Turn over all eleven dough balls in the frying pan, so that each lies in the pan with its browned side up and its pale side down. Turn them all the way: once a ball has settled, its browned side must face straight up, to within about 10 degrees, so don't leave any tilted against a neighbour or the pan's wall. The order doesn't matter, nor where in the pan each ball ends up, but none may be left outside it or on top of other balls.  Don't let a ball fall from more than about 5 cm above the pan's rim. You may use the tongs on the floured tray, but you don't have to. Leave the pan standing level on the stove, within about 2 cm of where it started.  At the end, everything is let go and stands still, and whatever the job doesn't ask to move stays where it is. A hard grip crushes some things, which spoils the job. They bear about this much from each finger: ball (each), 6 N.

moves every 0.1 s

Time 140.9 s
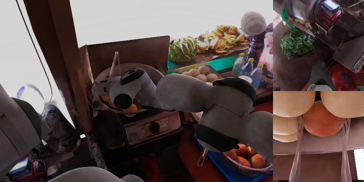C542 R475684480481533593402500480056e564625365 L425647338501600500549500587078e520604265

R497504504502500500495
R497504504
R497505503502500500495
R496505503
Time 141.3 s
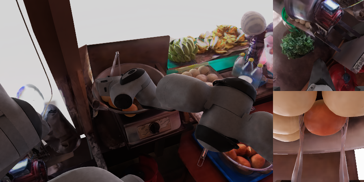C542 R475684480481532593402500480055e564625365 L425647338501600500549500587078e520604265

R496504503
R496502503
R496500502
R497500502
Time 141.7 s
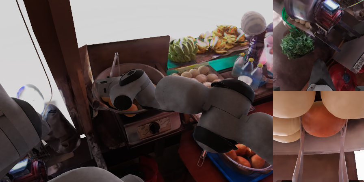C542 R475685480481531593402501480055e564626366 L425647338501600500549500587078e520604265

R498484506495500499500
R498468510489500498500
R500452516481501496500
R502439519475500495500
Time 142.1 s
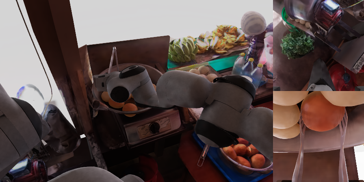C542 R473679484483540590402502481055e567625370 L425647338501600500549500587078e520604265

R515439519472499495500
R526446516471498496500
R537466510473498496500
R542484505474498496500
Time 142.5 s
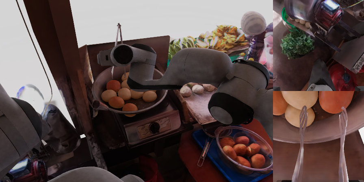C542 R481664493487561578401501483055e578617381 L425647338501600500549500587078e520604265

R536496498478497496500
R537501494477496496500
R539501492477496496500
R536498490478496496500
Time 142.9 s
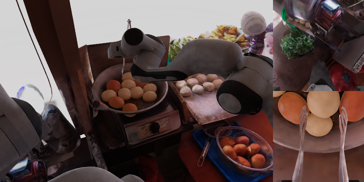C542 R492666497490574566401501484055e584614385 L425647338501600500549500587078e520604265

R539497490478495497500
R540498490478495497500
R536499488479495498500
R532501488480495498500
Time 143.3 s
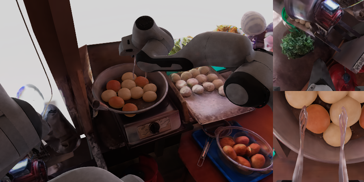C542 R506667501495586550401503485055e590611389 L425647338501600500549500587078e520604265

R526502487481494499500
R520502486483494499500
R514501487485494500500
R509498487488494501500
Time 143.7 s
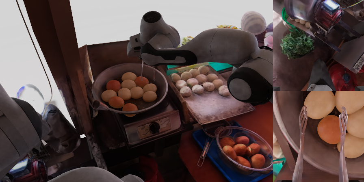C542 R516671502498593538401504485055e594611391 L425647338501600500549500587078e520604265

R503497488489494502500
R499497489490494502500
R497497489490494502500
R495498491490494502500
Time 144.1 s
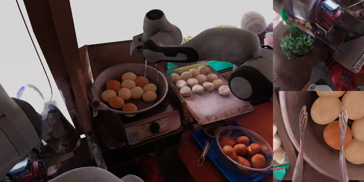C542 R519672501500595532401504486055e595611392 L425647338501600500549500587078e520604265

R494500493490494502500
R494500494491493503500
R491499494493493504500
R490496493494494504500
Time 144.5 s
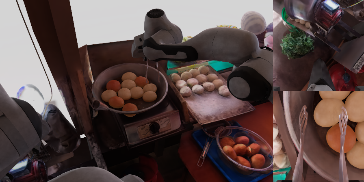C542 R521674502500596527401505485055e595613394 L425647338501600500549500587078e520604265

R489494491495494504500
R488492490495494504500
R488492489495494504500
R489492489496494504500
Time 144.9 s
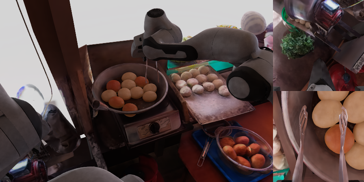C542 R519674501499597526401503484055e595613395 L425647338501600500549500587078e520604265

R491493492497494503500
R496495495498496501500
R500497497
R501498498
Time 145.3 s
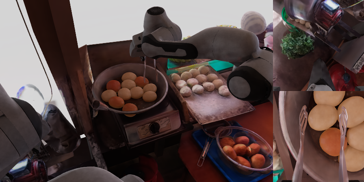C542 R518673500496597523402501480055e595613395 L425647338501600500549500587078e520604265

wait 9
R498504506502500500500
R495508514503500501500
R496519511503500501500
R496528509503500501500
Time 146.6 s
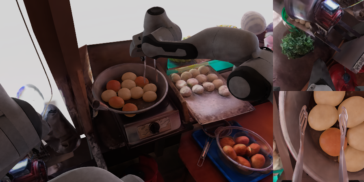C542 R517674500496597523402500480055e595614395 L425647338501600500549500587078e520604265

R497528508
R498529505
R499526504
R500522503503501500500
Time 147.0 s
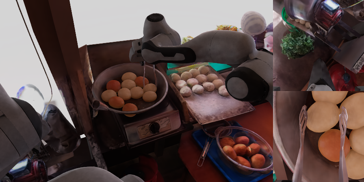C542 R517681500495597523402500479055e594615396 L425647338501600500549500587078e520604265

R501520503503501500500
R500515504503501500500
R500514504503501500500
R500513504503502500500
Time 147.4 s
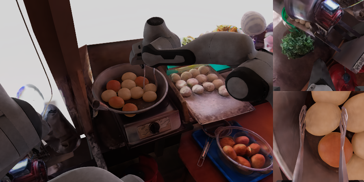C542 R517684499495597523402500478055e594615396 L425647338501600500549500587078e520604265

R500514504504502500500
R500515504504502500500
R500514504504502500500
R501512505503502500500
